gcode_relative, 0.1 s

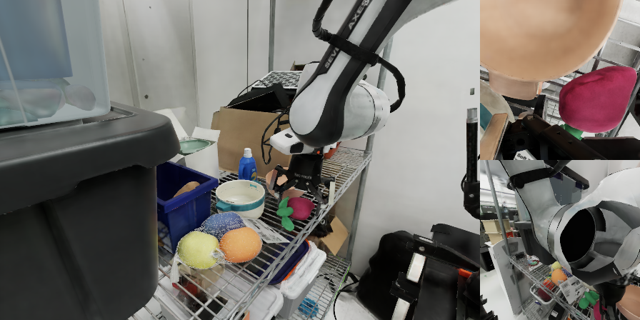R 607 -137 16, 8 1 -100, -92 -38 -8, 84. Camera 344 340 360, 65 -67 -37, -72 -69 -1

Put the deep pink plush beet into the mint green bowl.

G91 G1 X0.0 Y0.0 Z0.0 A0.0 B0.0 C0.0 S80.1
